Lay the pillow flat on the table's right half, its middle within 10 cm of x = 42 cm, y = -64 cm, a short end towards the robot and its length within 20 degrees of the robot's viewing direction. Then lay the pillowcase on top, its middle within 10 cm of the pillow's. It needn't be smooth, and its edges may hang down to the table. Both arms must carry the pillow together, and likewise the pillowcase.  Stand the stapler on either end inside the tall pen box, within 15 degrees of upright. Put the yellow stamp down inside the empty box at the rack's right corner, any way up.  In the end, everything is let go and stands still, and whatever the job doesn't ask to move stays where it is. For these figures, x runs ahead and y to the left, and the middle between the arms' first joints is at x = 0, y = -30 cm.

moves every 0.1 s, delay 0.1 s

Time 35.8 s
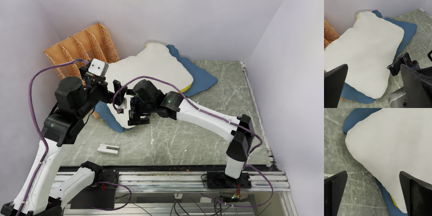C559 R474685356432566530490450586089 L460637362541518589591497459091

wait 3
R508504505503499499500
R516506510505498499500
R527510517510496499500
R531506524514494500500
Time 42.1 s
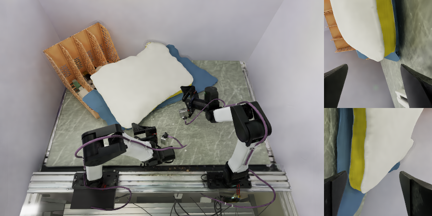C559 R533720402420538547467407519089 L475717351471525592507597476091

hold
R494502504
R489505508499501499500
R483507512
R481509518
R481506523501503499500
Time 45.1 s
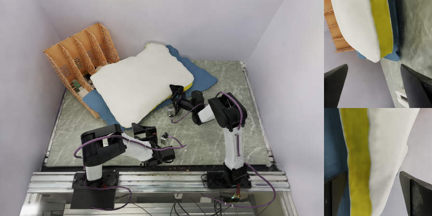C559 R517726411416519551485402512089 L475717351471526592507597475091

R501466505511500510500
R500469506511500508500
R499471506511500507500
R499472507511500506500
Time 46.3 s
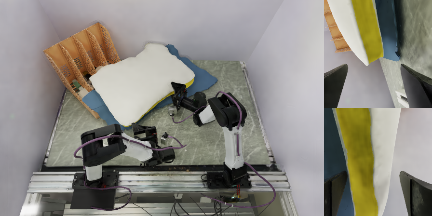C559 R516719412414507551494400504089 L475717351471526592507597475091

R501495504
R501498503
R502500502
R502500502
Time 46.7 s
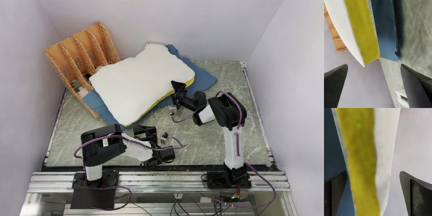C559 R516718412414506551495400503089 L475717351471526592507597475091

R501500502
R501500502
R501500502
R501501501
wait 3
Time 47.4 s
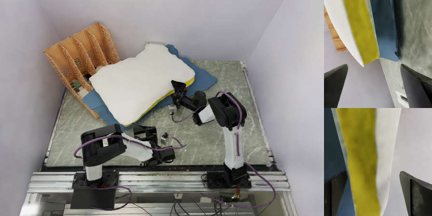C559 R516718413415506552494400502089 L475717351471526592507597475091

hold
hold
hold
hold
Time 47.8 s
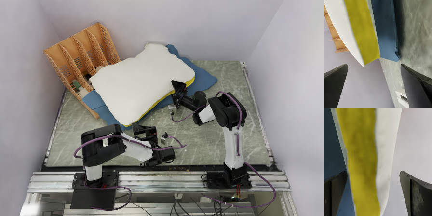C559 R516718413415507552494400503089 L475717351471526592507597475091

hold
L501497506504500501500
L501494512508500502500
L500491520512500503500
L500487525515499504500
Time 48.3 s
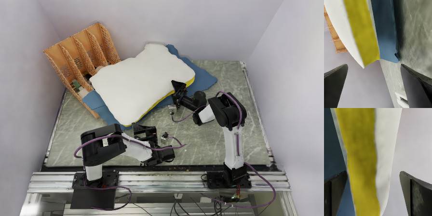C559 R516718413415507553494400503089 L474717353472524593506597477091

L500485529515499503500
L504483530513500501500
L506484524511500499500
L503488523509499500500
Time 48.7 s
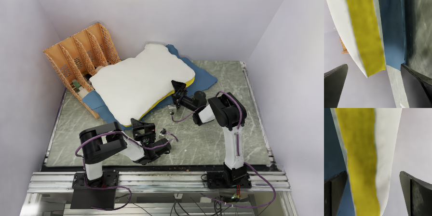C559 R516718413415507553494400503089 L473716360472514595503599486091

L501490521507499500500
L501491520506500499500
L502493515505501499500
L503495512504502499500
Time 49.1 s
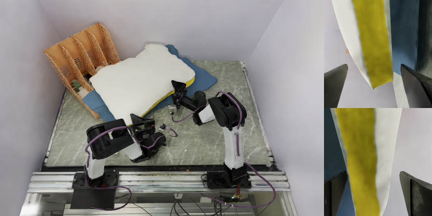C559 R516718413415507553494400503089 L471714365469508595502600492091

L504496511503502500500
L503496512503502500500
L502496512503502500500
L502497512503502500500
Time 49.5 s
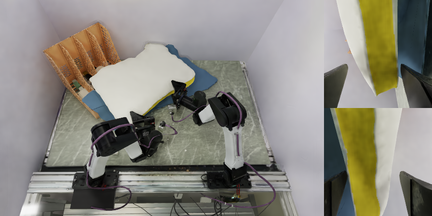C559 R516718413415507553494400503089 L471713367469506595501600495091

L503497510503503500500
R500500499500499500460 L504498508502503499460
R500500499500499500460 L504499506502503499460
R500498499501499501460 L504500504501503499460
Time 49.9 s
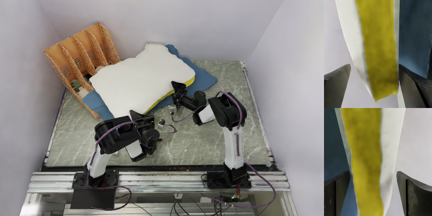C559 R516718413415507552494400504055 L471712369469504595500600496054

R499499499501499500460 L505500504501503499460
R499499499501499500460 L505500504501503499460
R500499499501499500460 L505500504501503499460
L504499504501502499460
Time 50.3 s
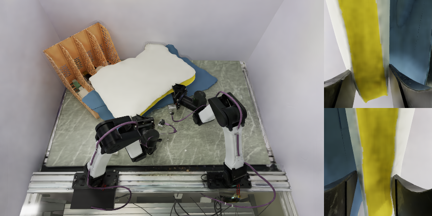C559 R516719413415508552494400504054 L471712369469503595500600496050

L504499503
L504499503
L504499503
L504499503
